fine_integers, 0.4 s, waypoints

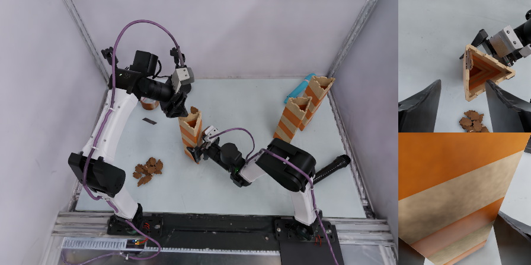R 315 91 98, 65 76 -4, 76 -65 0, 73. L 330 120 308, 23 -74 -63, -95 -32 2, 53. Camera -184 21 963, 53 6 -85, 4 -100 -4
31525,9065,9781,-17499,-8005,-16823,7299,32990,12002,30786,19888,-14151,9352,5338

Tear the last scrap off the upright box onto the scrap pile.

31313,8761,8818,-17808,-8177,-16633,6689,33753,8644,29614,19944,-14160,9478,5392
